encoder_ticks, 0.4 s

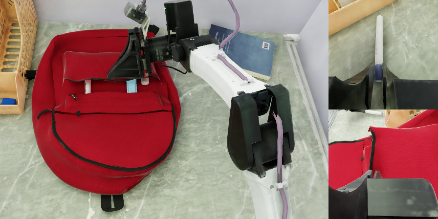R joints 18 144 120 -17 -78 -15, 470 23 135, -16 98 -14, 91 9 -40, 4. L joints 45 98 32 8 66 59, 306 409 34, 81 -48 -33, -53 -85 -5, 12. Camera 5 -4 760, 50 -12 -86, -5 -99 12
2257,3687,3415,1860,1161,1874,4,2560,3165,2415,2136,2797,2718,12

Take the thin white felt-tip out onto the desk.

2257,3687,3415,1860,1161,1874,0,2564,3195,2404,2130,2838,2726,0
